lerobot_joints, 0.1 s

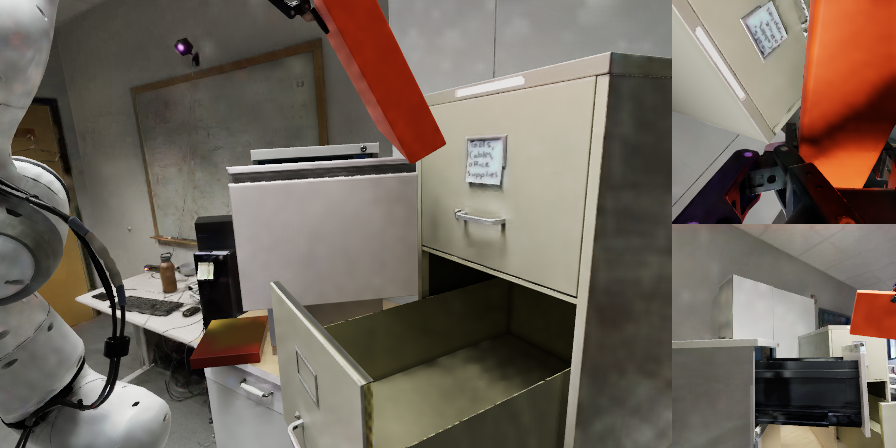R joints 12 -24 -41 -52 1 80 -71, 279 -294 852, 74 -13 -66, -38 73 -57, 48. Camera -173 -577 675, 81 55 -21, 55 -83 -6
{"j1.pos": 12.4, "j2.pos": -23.6, "j3.pos": -40.6, "j4.pos": -51.8, "j5.pos": 1.5, "j6.pos": 80.2, "j7.pos": -70.6, "grip.pos": 57}

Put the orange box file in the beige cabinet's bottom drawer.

{"j1.pos": 8.1, "j2.pos": -24.7, "j3.pos": -39.6, "j4.pos": -58.2, "j5.pos": -1.0, "j6.pos": 78.7, "j7.pos": -65.6, "grip.pos": 9}
